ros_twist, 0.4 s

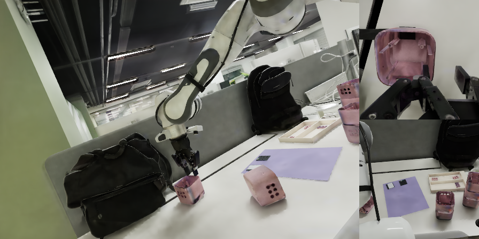R 609 416 126, 3 1 -100, -89 -45 -3, 36. Camera -83 600 399, 95 -30 -7, -31 -88 -36

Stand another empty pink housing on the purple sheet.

twist: {linear: {x: 0.000, y: 0.002, z: -0.003}, angular: {x: 0.00, y: 0.01, z: 0.00}}
gripper: {position: 0.036}
